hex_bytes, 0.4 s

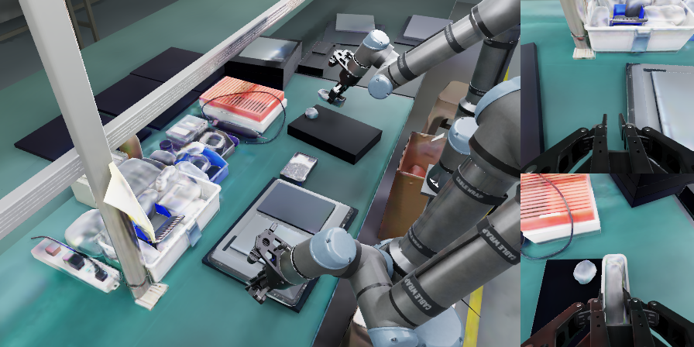R 279 817 1388, -34 89 29, 65 0 76, 34. L -24 841 558, -52 81 27, 46 0 89, 22. Camera 936, 0 66 76, 100 1 0

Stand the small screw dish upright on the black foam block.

7B57FA8898037FE7FAFEF800800800800800800BE6
